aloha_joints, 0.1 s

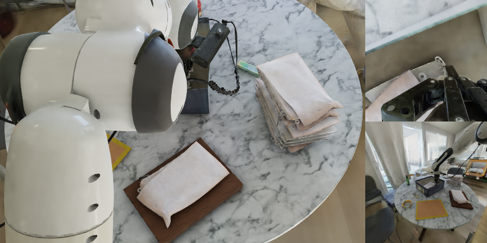R joints -10 40 2 -94 1 131 -75, 663 -87 48, -7 4 -100, -91 40 7, 1. Camera -10 -192 869, 55 10 -83, 5 -99 -9
[-0.170, 0.705, 0.037, -1.638, 0.013, 2.284, -1.315, 0.01]

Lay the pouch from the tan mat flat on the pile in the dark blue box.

[-0.163, 0.704, 0.034, -1.642, 0.003, 2.290, -1.296, 0.00]
